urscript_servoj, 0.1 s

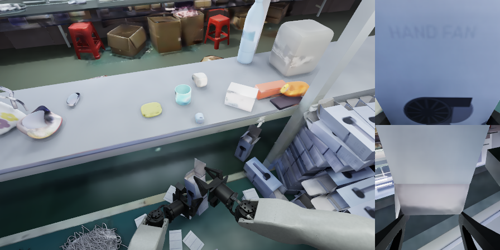R joints -37 -45 90 98 126 -27 18, 497 5 300, 73 68 -10, -66 73 16, 61. L joints -13 8 -12 -83 10 9 37, 463 26 150, 58 -74 -34, -64 -67 37, 67. Torso joints -68. Base. Head 0 49. Camera 158 60 990, 66 0 -75, 0 -100 0
servoj([-0.6414, -0.7860, 1.5794, 1.7132, 2.1953, -0.4740, 0.3183]) # right
rq_move(82) # right
servoj([-0.2213, 0.1329, -0.2118, -1.4461, 0.1798, 0.1507, 0.6462]) # left
rq_move(64) # left
set_torso([-0.068])
set_base([0.000, 0.000, 0.0000])
set_head([-0.0001, 0.8505])

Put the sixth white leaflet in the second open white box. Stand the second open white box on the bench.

rq_move(78) # right
rq_move(74) # left
